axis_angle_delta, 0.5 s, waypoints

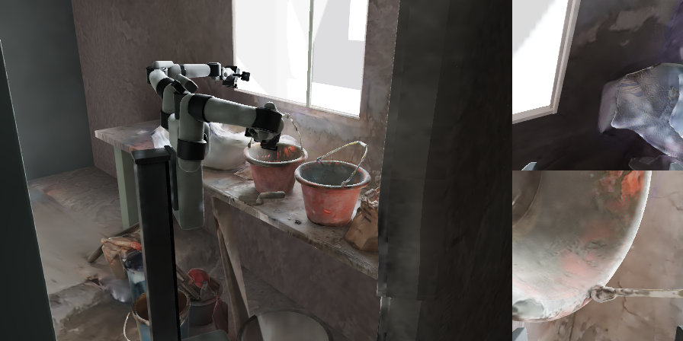R 402 106 287, 57 64 -52, 40 34 85, 59. L 414 615 463, 65 60 -47, -33 -33 -88, 53. Camera -366 -1569 827, 35 87 -34, 93 -38 0

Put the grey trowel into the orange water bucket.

right position: -3.2 -6.0 -8.1; rotation: -0.55 0.83 -0.07 15.5; gripper: 6.1
left position: 0.0 0.0 0.0; rotation: 0.90 -0.41 0.14 0.1; gripper: 5.4
